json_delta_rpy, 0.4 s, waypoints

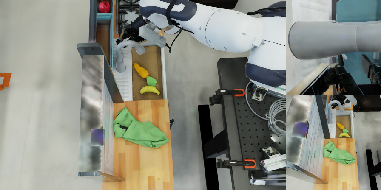R 741 -363 129, 68 24 -69, 70 4 71, 32. Camera 643 230 1148, 0 -33 -94, -100 -1 0

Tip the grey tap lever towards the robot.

{"arm": {"position": {"x": 2.2, "y": -1.6, "z": -3.4}, "rotation": {"roll": 0.4, "pitch": -0.6, "yaw": -0.2}}}
